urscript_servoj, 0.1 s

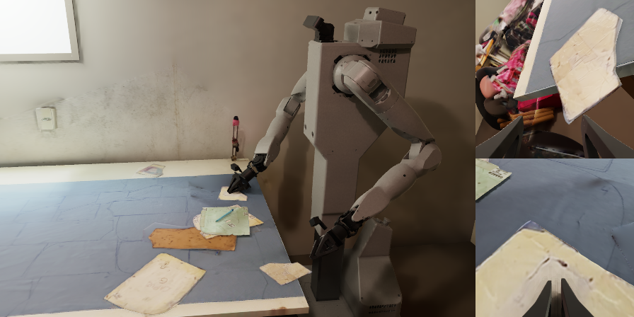R joints -18 -51 71 99 -53 2 -26, 483 -137 15, 77 36 -52, 42 -91 0, 8. L joints -47 1 25 -108 -25 2 -8, 235 521 51, 80 50 -34, 13 -69 -71, 50. Torso joints -198. Base. Head 0 60. Camera 648 1763 884, -10 -93 -34, -99 11 0
servoj([-0.3225, -0.8946, 1.2441, 1.7351, -0.9297, 0.0269, -0.4556]) # right
rq_move(232) # right
servoj([-0.8250, 0.0246, 0.4352, -1.8867, -0.4437, 0.0275, -0.1314]) # left
rq_move(114) # left
set_torso([-0.198])
set_base([0.000, 0.000, 0.0000])
set_head([-0.0006, 1.0475])

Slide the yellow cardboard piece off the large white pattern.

servoj([-0.2939, -0.9189, 1.2567, 1.7745, -0.9117, 0.0468, -0.4850]) # right
rq_move(233) # right
rq_move(113) # left
set_base([0.000, 0.000, 0.0007])
